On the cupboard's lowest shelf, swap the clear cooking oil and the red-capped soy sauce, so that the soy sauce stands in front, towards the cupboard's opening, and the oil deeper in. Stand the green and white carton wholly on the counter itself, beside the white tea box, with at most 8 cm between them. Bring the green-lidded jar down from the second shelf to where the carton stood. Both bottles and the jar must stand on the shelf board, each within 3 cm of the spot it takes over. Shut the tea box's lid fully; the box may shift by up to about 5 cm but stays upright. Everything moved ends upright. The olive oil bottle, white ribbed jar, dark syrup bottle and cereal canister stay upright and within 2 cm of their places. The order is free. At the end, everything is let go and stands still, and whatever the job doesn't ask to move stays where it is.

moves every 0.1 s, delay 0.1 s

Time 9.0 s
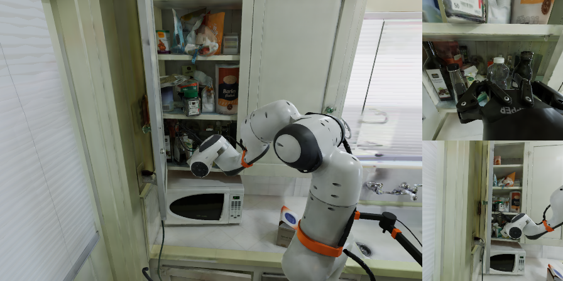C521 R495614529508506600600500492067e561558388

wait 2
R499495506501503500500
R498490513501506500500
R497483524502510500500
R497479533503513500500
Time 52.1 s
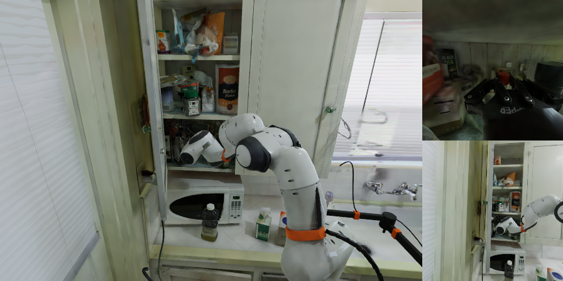C521 R490614571521494597598499479028e543577418

R508491451500500500490
R513491440
R517492433501500501490
R522495429
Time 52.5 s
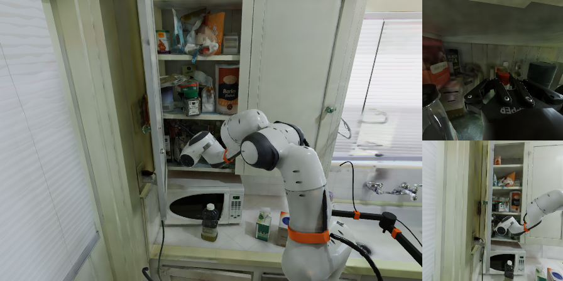C521 R491613558520495598598497480028e547570410

R525498426501500501490
R525500428
R523501430502499501490
R521506436
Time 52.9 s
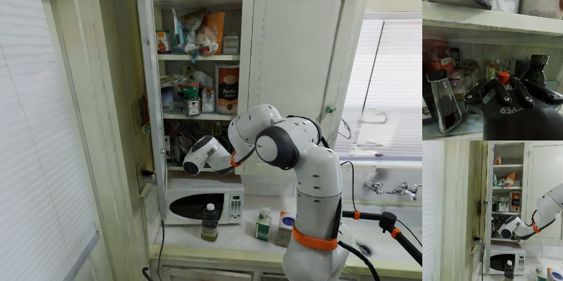C521 R495614541519497598598496481028e553563399

R519510441503499501490
R518520448503499501490
R517527454502499500490
R520541455
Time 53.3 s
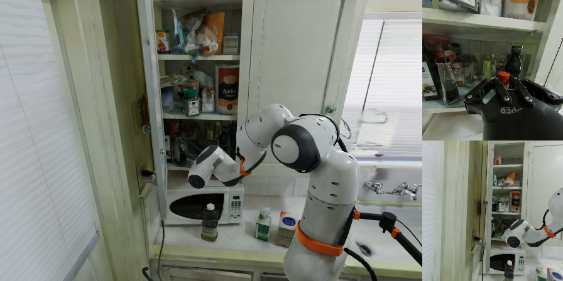C521 R501621524517499598598495483028e559558389

R521551454503498500490
R521557456503497500490
R520558458504496500490
R517551468505496501490
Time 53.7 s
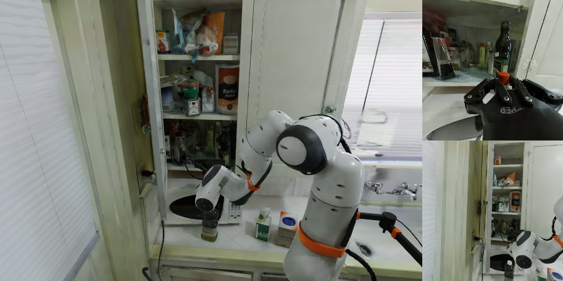C521 R509641509517502599598493483028e560558386

R513546477506496502490
R509542488507496503490
R507540496507496504490
R503536502507496504490
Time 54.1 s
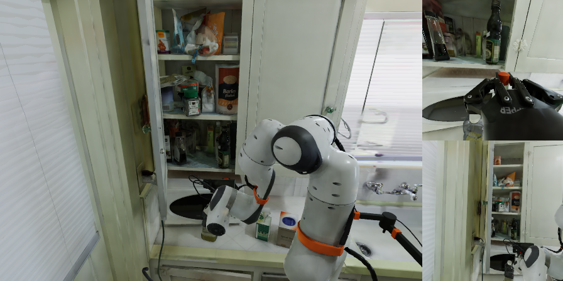C521 R518660499515501599599493485028e556559390

R500531505507496503490
R499534507505497503490
R500539508504497502490
R503552508503497502490
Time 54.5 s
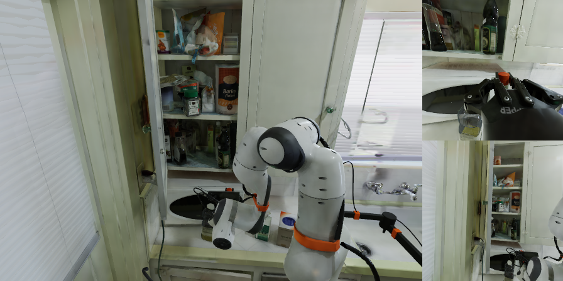C521 R522672497513500599599494487028e549564398

R506564508503496501490
R508574509504496502490
R508579511505496502490
R505570514506496504490
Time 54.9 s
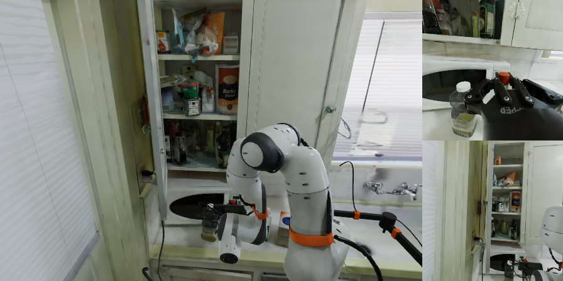C521 R526688495512501599599493488028e541572408

R501559516507497505490
R497540517507497505490e468551531
R495525517507497505490e477539521
R491508516507497505490
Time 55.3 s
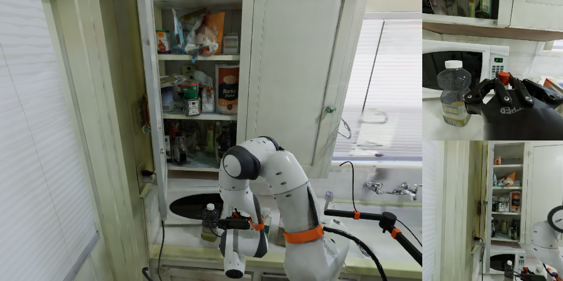C521 R531706496511499599599495489028e531586420

R488497514507497505490
R487495511506497504490
R488496509505497503490
R490499508504497503490
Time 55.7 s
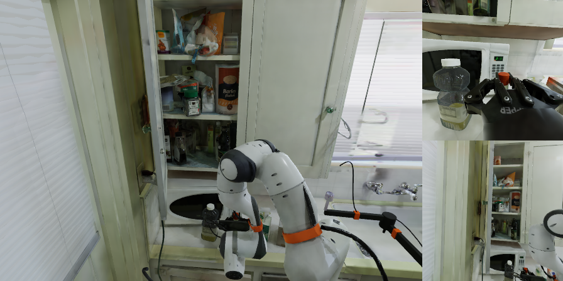C521 R530706498511497599599497489028e529589421

R491500507504497503490
R491502507504497503490
R491503507504497502490
R490504508504497502490
R490504508504497502490
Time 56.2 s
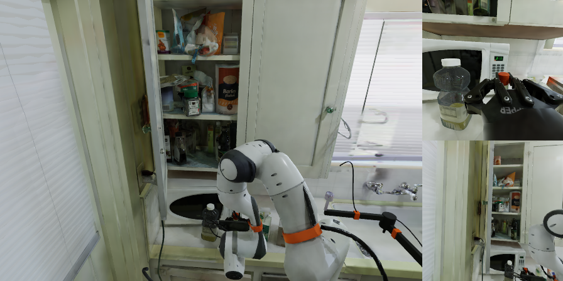C521 R531706498511497599599497489028e529589421

R490503508505497503490
R490502508505497503490
R490501508505497503490
R490501507504497502490
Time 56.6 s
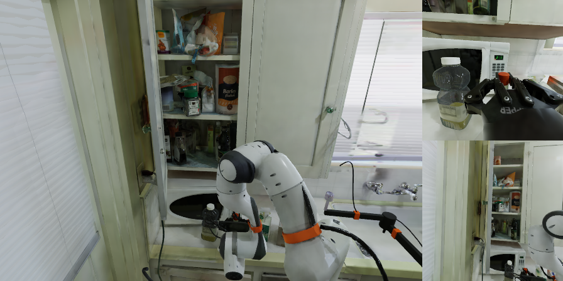C521 R530707498511497599599497489028e528591422

R490500507504497502490
R492501506504497502490
R494501505503498502490
R498502503
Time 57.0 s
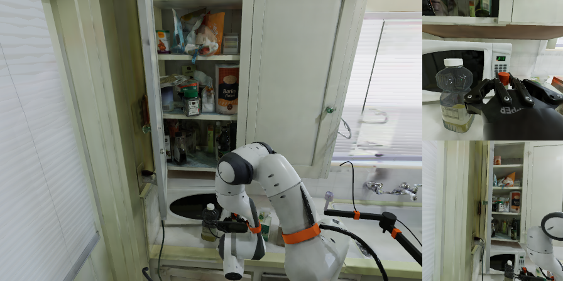C521 R528707500508493599600500491028e527592422

R499501501
hold
hold
hold
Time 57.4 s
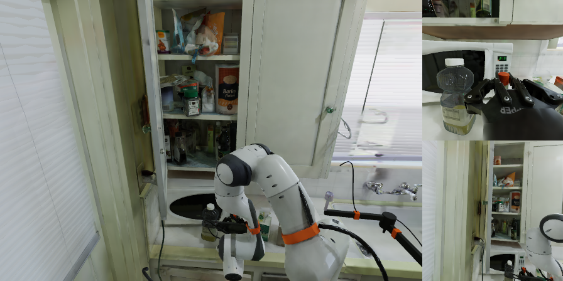C521 R528707500508492599600500492028e526594423

R501499499499500500519
R501499499499500500519
R501498499499500500519
R501498499499500500513
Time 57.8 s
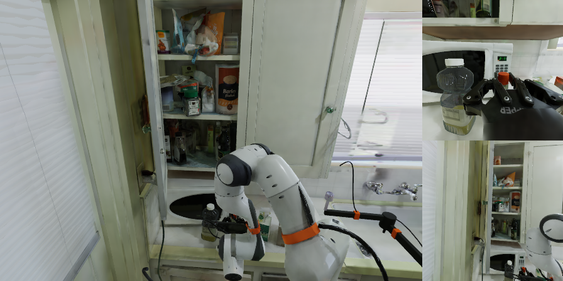C521 R528707500508492599600500492039e526594423

R499497492
R498495485500501499500
R494492478
R492489471501502500500
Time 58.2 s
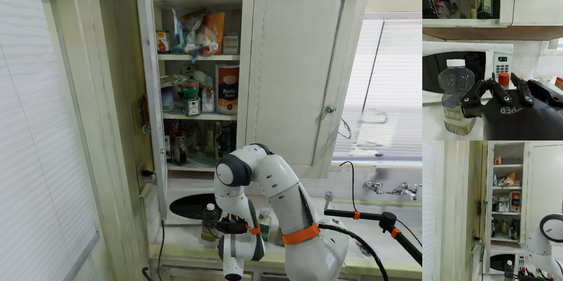C521 R527707499508491599600500492048e526594422

R485487470502503500500
R479484472503504500500
R469483477504504501507
R460482482504504500507
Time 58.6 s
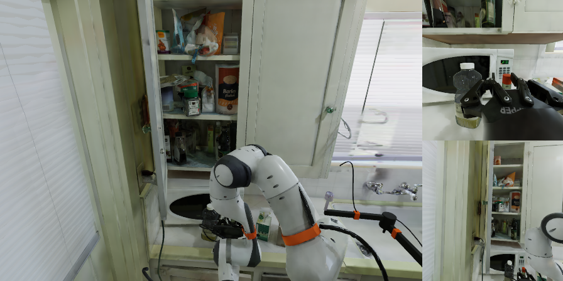C521 R521703492508488599600501492049e523593419

R455484487504505500510
R454487490504506499505
R453489491504507498509
R452492491504507497505
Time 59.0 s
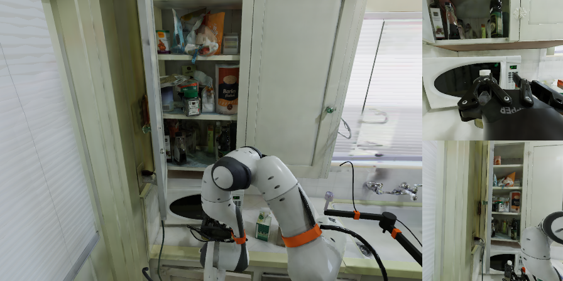C521 R507697488510482598599504491061e520593414

R462497490503506495500
R472502488501506494500
R487506491500505495500
R497508494499505496500e492509498
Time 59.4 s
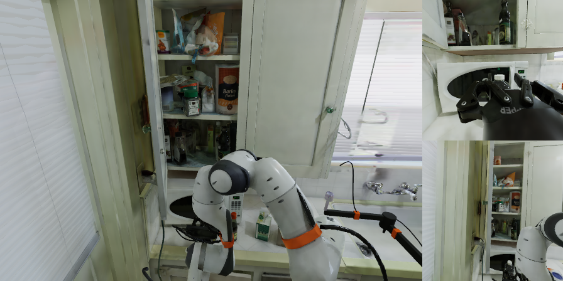C521 R495693486511477597599503489065e516594411

R502509497499505496500e494507499
R503508498499504497500
R503507498499504497500
R503507498499504497500
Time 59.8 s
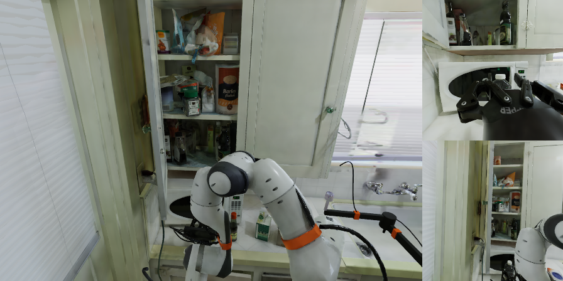C521 R494693485513477596599502488065e515595411

R502506499499503497500
R500505499
R500503500
hold
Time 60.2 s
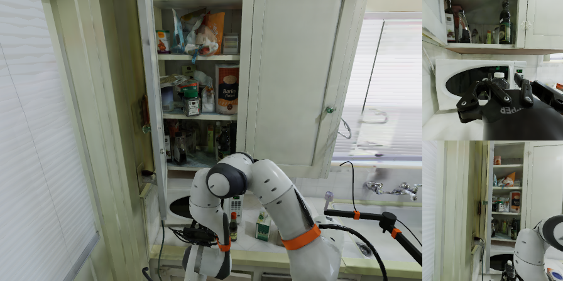C521 R495695485515477596599500485065e514596411

hold
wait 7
R501498507
R502497514
R503496528
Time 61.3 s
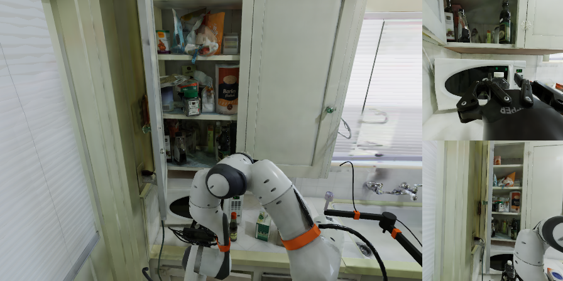C521 R495695485515477596599499484065e514597411

R503497541
R503501544
R504506544497499501500
R502509535496499501500
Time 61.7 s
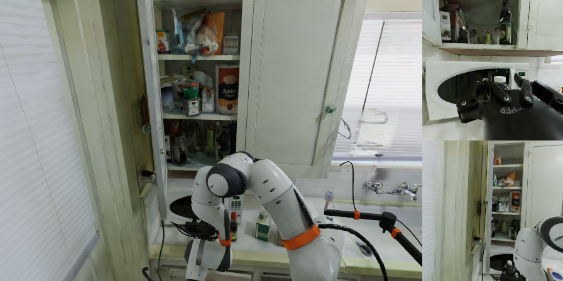C521 R497693496516474595599500484065e516597414

R500512528496499501500
R499513521496499500500
R499514519497498500500
R499514514497498500500
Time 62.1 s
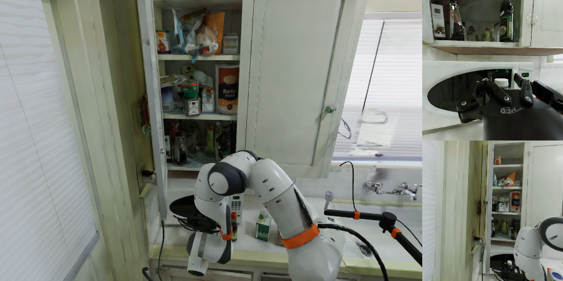C521 R498693503516475595599500483065e517597416

R499513510497498500500
R498511507497498500500
R498510506496498500500
R498509505497499500500
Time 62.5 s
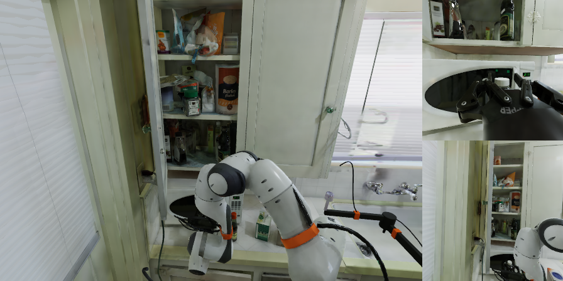C521 R498694504516475595599500484065e517598417

R498509505497499500500
R499508505
R499506504
R500504502499500500460
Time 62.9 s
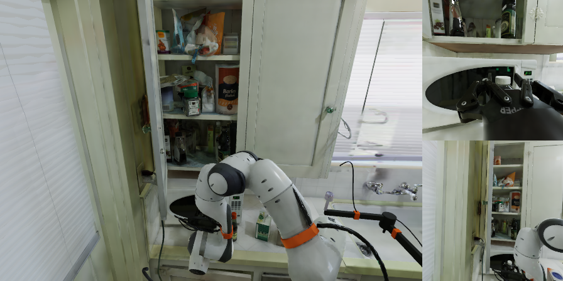C521 R498696505515477596599499485065e517599417

R499501500499500500460
R499500499499500500460
R499500498500500501460
R500500498499500501460
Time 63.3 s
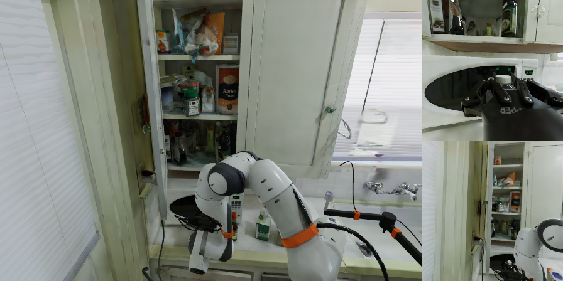C521 R498696506515477596599499485041e518599418

R501502497499500500461
R501501497499500500461
R501500497499500500461
R501497497
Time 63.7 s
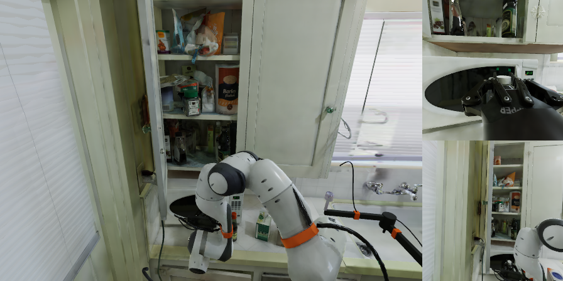C521 R497695506515477596599499485039e518599418

R501495497
R501494497
R502493498
R502493498
R502493498
R502493498
R502493498
R502493498
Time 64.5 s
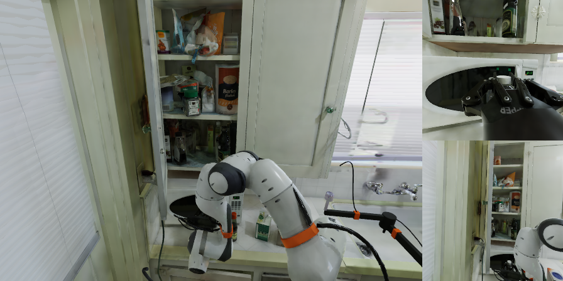C521 R497695505515478596599499485039e518598418

R502493499
R502493499
R502493500
R501494501
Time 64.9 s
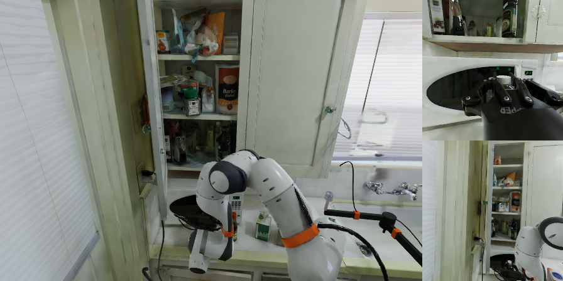C521 R497695505514479597599499485039e519597417

R500496501
R500498501
hold
hold
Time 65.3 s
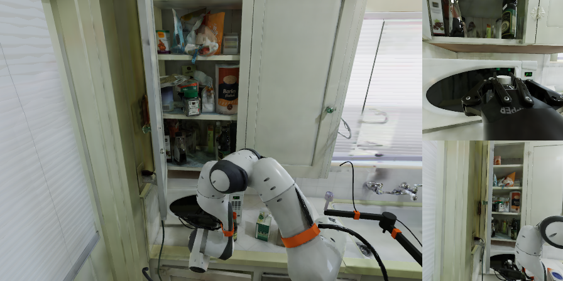C521 R498694505515478597599499485039e519595417

hold
R499490500
R499480499
R497453498501499501490
R497429497
R496407495502498502490
R496394494501497503490
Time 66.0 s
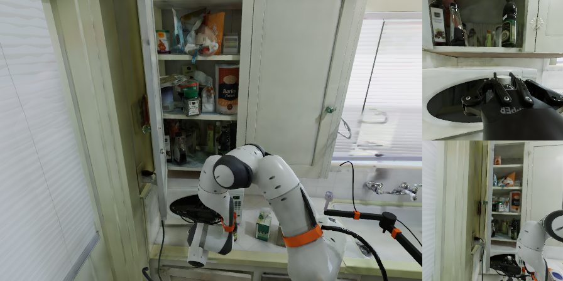C521 R497682506515476596599500484039e523588413

R496387493501496503490
R496385493500495503490
R496393495500495502490
R496402497499495501490
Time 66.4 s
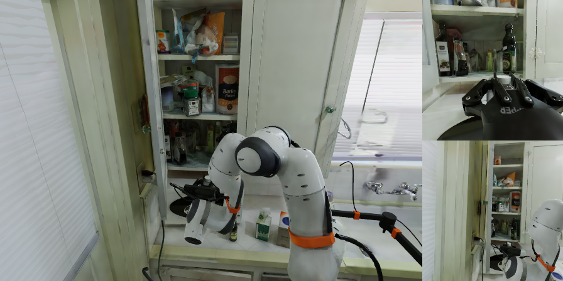C521 R495649506515473595599504485039e538570401

R494414502499496500490
R492424507499496500490
R489429518499496499490
R487431528499496499490
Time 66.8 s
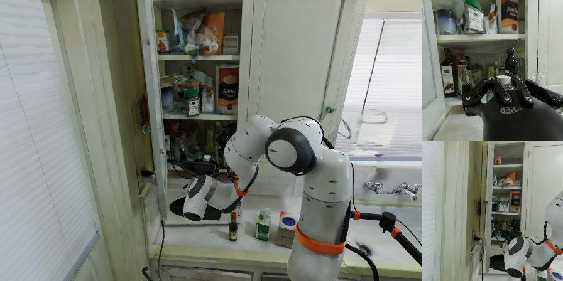C521 R493622506513474596599505488039e554560389

R486436540499497499490
R486441549499498499490
R485457553499498498490
R483471555498498498490
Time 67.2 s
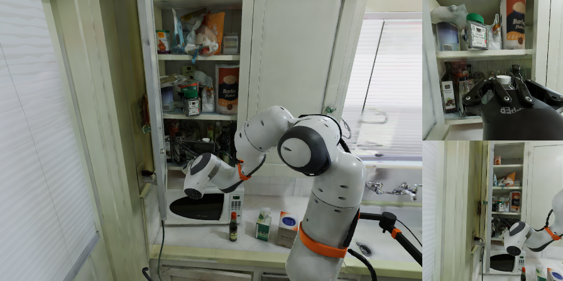C521 R492603515511475596599504489039e560558385

R481483564499498498490
R479490574
R479498585
R479503592
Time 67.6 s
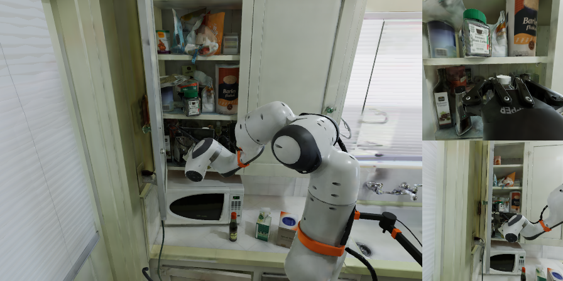C521 R491596530510476597600502490039e558559390

R482507592500499498490
R484509588
R486511577
R488511568
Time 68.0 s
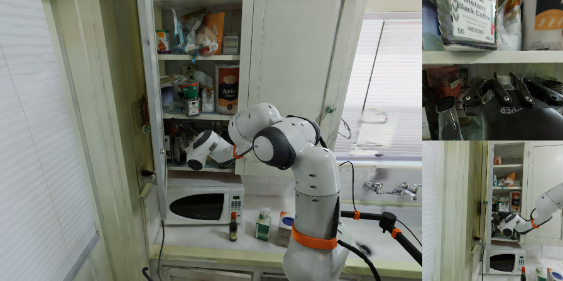C521 R491597552510477597599501490039e551565403

R490513559
R492513555500497499490
R494514546
R496513539
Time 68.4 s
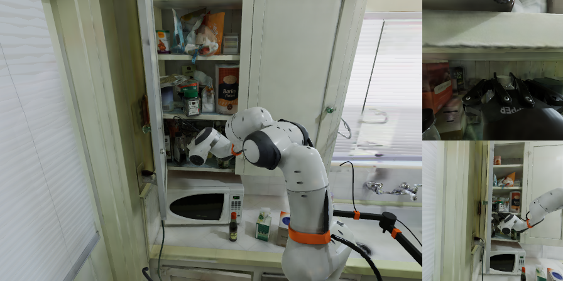C521 R492599567510478597599500490039e547571413

R494510526
R492508517
R490508511
R489507509
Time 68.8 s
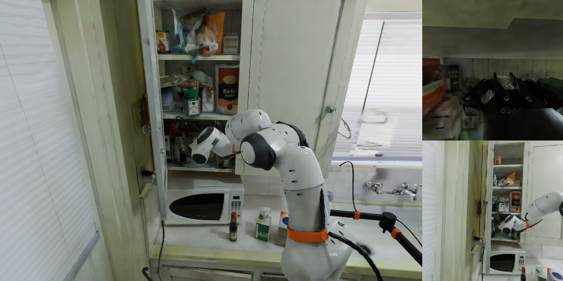C521 R494601572510478597599499490039e546574417

R490508508500498501490
R490509508
R490511508
R490512508
R490512508
R491512508
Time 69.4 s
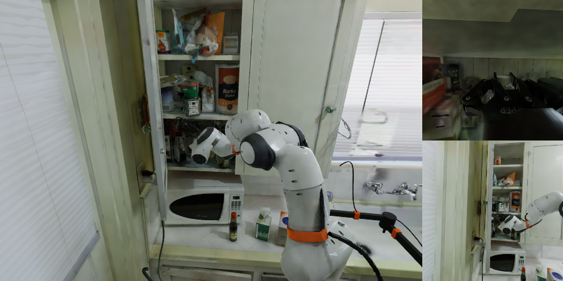C521 R493602572510479597599498490039e546575417

R491510508
R491509507501498502490
R491507507501498502490
R491507507501498502490
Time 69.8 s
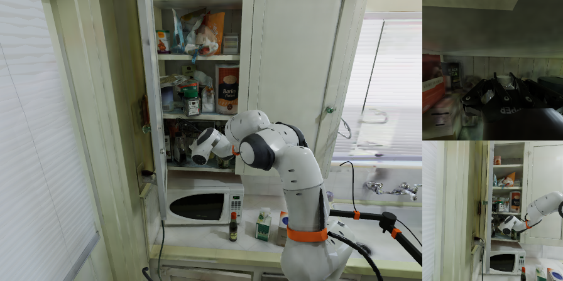C521 R493603573509479597599498490039e546575417

R491507507501498502490
R491507507501498502490
R491506507
R493504506
R495501504
